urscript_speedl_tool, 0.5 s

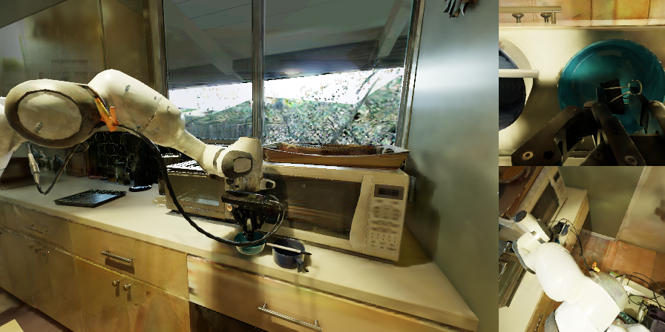R -1 367 679, -1 100 1, -93 -1 38, 29. Camera 431, 0 17 99, 100 0 0

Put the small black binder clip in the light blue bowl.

speedl(in_tool([0.000, 0.000, 0.034, 0.00, 0.00, 0.00]), a=5)
rq_move(254)
